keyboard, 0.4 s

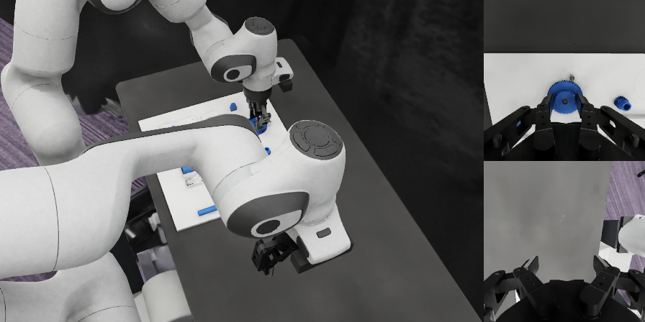R 85 832 399, -2 100 -3, -91 -3 -42, 85. L 40 1100 960, 0 100 1, 36 1 -93, 37. Camera 1140, 0 80 59, 100 0 0

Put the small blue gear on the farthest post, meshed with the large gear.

L> r10 s1 z14
